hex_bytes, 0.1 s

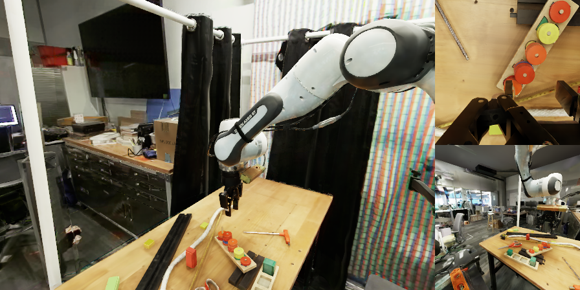R 51 441 709, 3 100 -5, -54 -3 -84, 48. Camera 606, 0 25 97, 100 1 0

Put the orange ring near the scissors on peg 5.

800800800800800800663
